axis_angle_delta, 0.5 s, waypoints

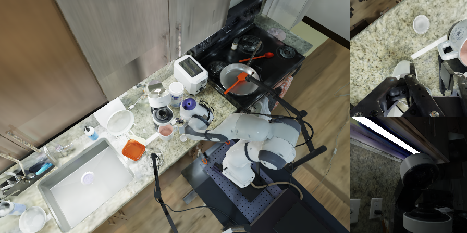R 367 110 272, 14 -11 -98, 54 84 -2, 40. Camera -83 552 1556, 37 -29 -89, -63 -77 -1

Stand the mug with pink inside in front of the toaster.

position: 1.6 6.3 -4.2; rotation: -0.08 -0.29 -0.95 11.2; gripper: 3.4
